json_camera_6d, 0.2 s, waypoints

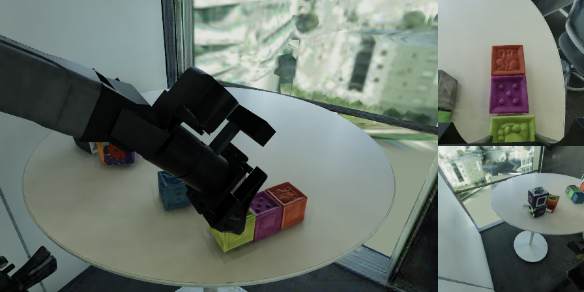R 16 116 459, 60 48 64, 47 44 -77, 45. Camera 374, 2 -87 -49
{"arm": {"position": [0.016, 0.116, 0.459], "rotation": [0.646, -0.762, -0.039, 0.470, 0.438, -0.767], "gripper": 0.045}}

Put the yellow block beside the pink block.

{"arm": {"position": [0.014, 0.122, 0.462], "rotation": [0.650, -0.760, -0.033, 0.473, 0.438, -0.765], "gripper": 0.034}}
